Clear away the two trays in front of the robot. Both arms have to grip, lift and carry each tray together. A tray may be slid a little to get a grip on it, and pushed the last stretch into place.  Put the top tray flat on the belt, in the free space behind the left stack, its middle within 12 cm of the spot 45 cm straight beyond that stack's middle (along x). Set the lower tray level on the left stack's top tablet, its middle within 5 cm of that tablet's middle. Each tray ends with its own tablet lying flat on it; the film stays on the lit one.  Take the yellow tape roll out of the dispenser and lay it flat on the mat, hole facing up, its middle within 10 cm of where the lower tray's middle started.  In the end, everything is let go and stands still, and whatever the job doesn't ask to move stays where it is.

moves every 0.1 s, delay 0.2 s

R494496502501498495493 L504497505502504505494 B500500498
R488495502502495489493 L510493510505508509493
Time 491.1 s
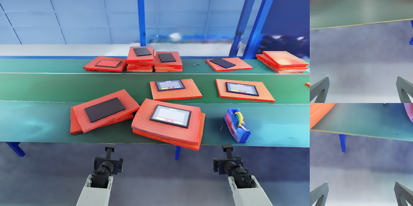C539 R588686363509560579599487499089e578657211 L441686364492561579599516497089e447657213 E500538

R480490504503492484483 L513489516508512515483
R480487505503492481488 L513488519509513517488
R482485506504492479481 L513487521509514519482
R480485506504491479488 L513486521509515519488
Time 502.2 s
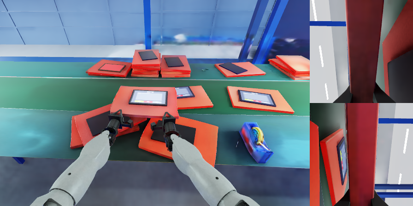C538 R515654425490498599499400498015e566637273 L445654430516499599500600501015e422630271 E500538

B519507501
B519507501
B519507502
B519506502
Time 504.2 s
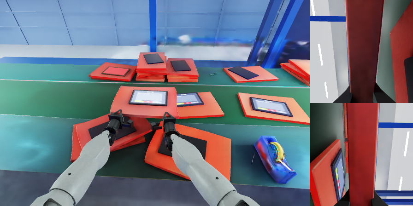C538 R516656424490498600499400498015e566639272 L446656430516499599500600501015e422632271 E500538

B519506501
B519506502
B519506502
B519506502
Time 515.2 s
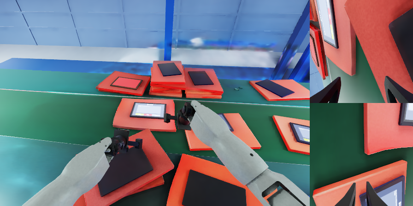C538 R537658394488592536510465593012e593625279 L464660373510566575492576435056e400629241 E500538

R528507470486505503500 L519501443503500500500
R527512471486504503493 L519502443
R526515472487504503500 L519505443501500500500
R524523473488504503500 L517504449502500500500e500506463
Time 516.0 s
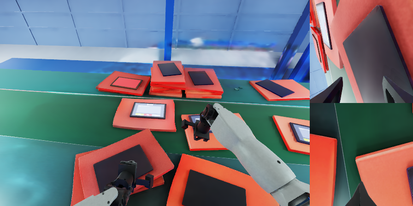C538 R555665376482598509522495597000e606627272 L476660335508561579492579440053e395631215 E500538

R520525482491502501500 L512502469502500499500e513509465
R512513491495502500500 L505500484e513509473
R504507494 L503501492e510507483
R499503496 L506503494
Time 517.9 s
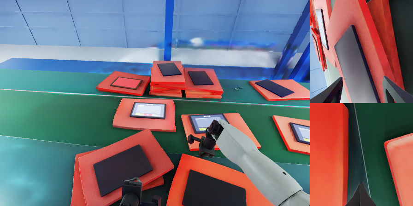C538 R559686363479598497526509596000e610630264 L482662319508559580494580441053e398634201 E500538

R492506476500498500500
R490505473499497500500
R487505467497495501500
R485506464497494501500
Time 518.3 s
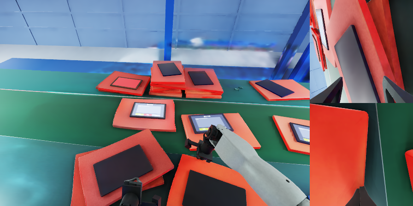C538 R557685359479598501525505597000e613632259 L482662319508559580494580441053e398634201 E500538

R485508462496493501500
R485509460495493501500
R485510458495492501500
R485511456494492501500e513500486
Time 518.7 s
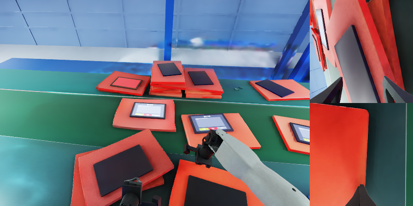C538 R554684352479598502520502598000e616633255 L482662319508559580494580441053e398634201 E500538

R486511456494492501500e513499487
R485511453493492501500
R489511459493493500500
R490512461493494500500
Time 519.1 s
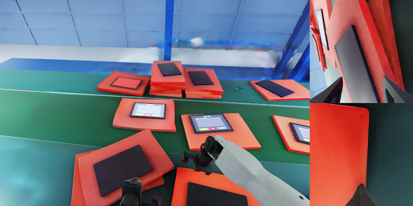C538 R550683343480598501511501599000e620633251 L482662319508559580494580441053e398634201 E500538

R492511468493496501500
R493512473493497501500
R493512477493498501500
R494511478493498501500
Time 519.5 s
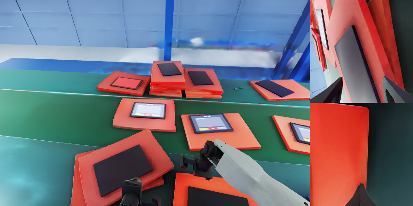C538 R549683337481598501507501600000e622633249 L482662319508559580494580441053e398634201 E500538

R494511479493498501500
R494511479493498501500
R494511479493498501500
R495511479493498501500
R497507486495499501500
R498503494497499501500
R499492499501499500514
R500481504505499500507
R499468502510497500509
R501461500515496499500
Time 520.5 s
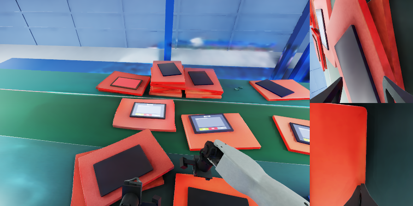C538 R548683337481598502506500600004e623632249 L482662319508559580494580441053e398634201 E500538

R503468499520495498512
R504480494522495498510
R502491489523494498515
R501497486523493498510e511508454
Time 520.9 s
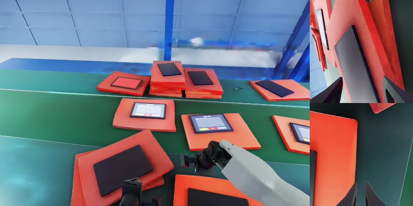C538 R548668339481595524501476597014e628630244 L482662319508559580494580441053e398634201 E500538

R501497487524493498515e509507452
R501495489526493499511e511504453
R499494486526492498515
R502496485525493497510
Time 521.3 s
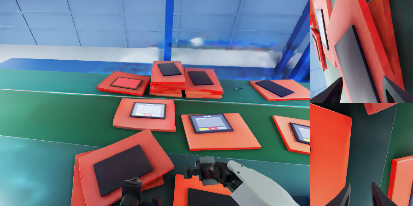C538 R548665336480583553493445583031e633632229 L482662319508559580494580441053e398634201 E500538

R502498488520494498512
R501499490516495499507
R501500494508498499505
R501500496
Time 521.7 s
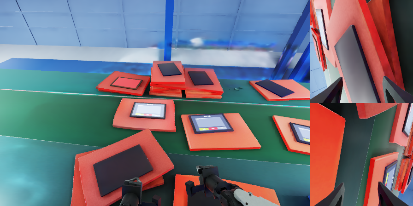C538 R548663333477561575485421560047e638631215 L482662319508559580494580441053e398634201 E500538

R500498500
R499497502
R500497502
R500498502
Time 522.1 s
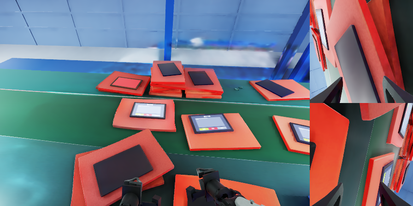C538 R548663331476559577484419557049e639630212 L482662319508559580494580441053e398634201 E500538

R500498502
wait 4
B496498496
B492496491
B488493487
B485491485
B484489484
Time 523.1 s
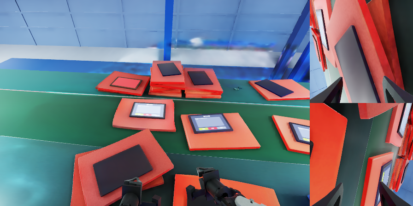C538 R549663331476558578484419556049e639630212 L482662319509559580493580441053e398634202 E500538

B484489483
B484489483
B484489483
B484489484
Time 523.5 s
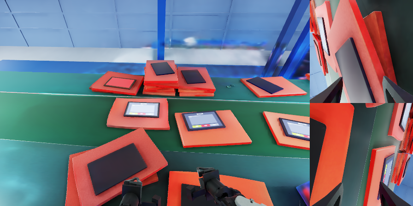C538 R547664334477558578484419556049e636632214 L480664323509559580493580441053e395636206 E500538

B484489484
B484489484
B484488484
B484488483
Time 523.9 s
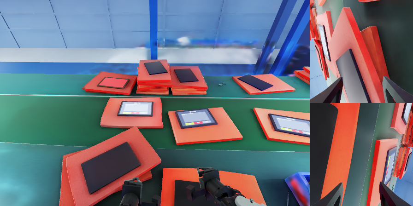C538 R552664336476558578484419556049e642631217 L485663325509559580493580441053e401635207 E500538

B484488483
B484489483
B484489484
B484489484
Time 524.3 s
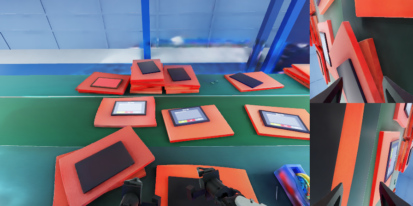C538 R548664332477558578485419556049e637631212 L481663321509559580493580441053e396635204 E500538

B484489484
B484489484
B484489484
B484489484
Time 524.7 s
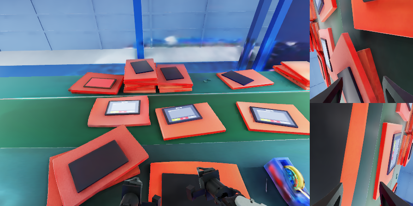C538 R549668332476558578484419556049e639636213 L482668320508559580494580441053e399639202 E500538

B484488484
B484488483
B484488483
B484489483
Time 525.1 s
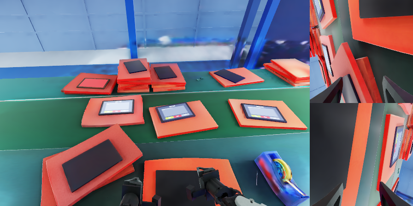C538 R549664333476558578484419556049e639632214 L482664322509559580493580441053e398635205 E500538

B484489484
B484489484
B484489484
B484489484
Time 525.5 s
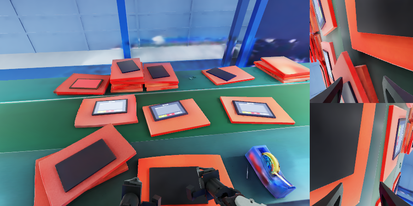C538 R547663337476558578484419556049e637630218 L480662325508559580494580441053e396634207 E500538

B484489483
B484488483
B484488484
B484488484
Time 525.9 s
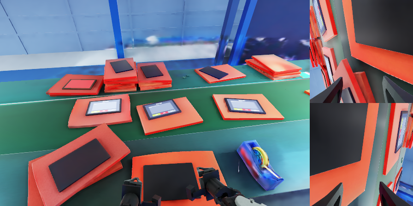C538 R547669335476558578484419556049e637637216 L480669323509559580493580441053e396640206 E500538

B484489484
B484489484
B484489483
B484489483
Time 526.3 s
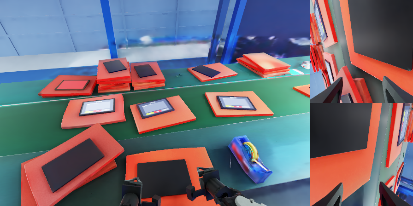C537 R550663336477558578485419556049e638630215 L483662325510559580493580441053e397634208 E500538

B484488483
B488491489
B493494494
B496496497
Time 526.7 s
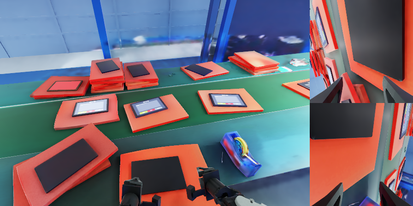C538 R548664334477558578484419556049e637631215 L481663323509559580493580441053e396635206 E500538

hold
hold
hold
hold
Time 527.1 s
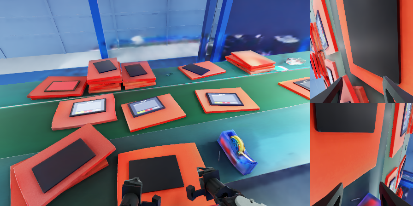C538 R541666335476558578484419556049e633633216 L475665322508559580494580441053e391637203 E500538

R503503491502499501500 L499502491502500500500
R507505482504499501500 L499505483504499500500
R510511473503499501500 L499510474503499500500e511502458
R510515470502499501500 L499513471503499500500e516503452
R509512470503500501500 L500512469504499499500e517501448
R510510471504500501500 L501513466504499499500e515497450
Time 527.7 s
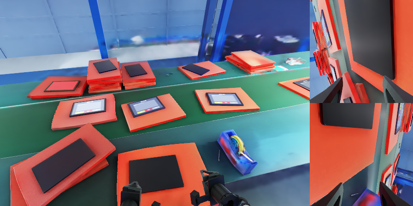C538 R544666330474552581485415550049e636630209 L474666318507554584494584446053e392636196 E500538

R510511472504499502500 L500515466504499499500
R510514471504499502500 L500515467504498498500
R510515471505500501500 L498515470505498499500e517492455
R510516471505500501500 L497515473505499500500e521492455
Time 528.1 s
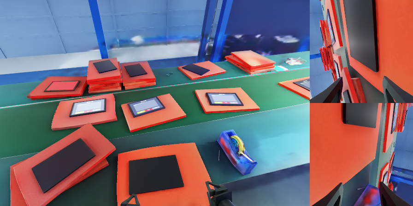C538 R548668320473545585487411543049e640625199 L474668307507546588496589454053e398635178 E500538

R509520474507499502500 L499521473508499499500
R509525478509500503500 L501528473509499499500
R507531482510500503500 L499533480509499499500
R505532486511500504500 L498531487511499499500e524502481
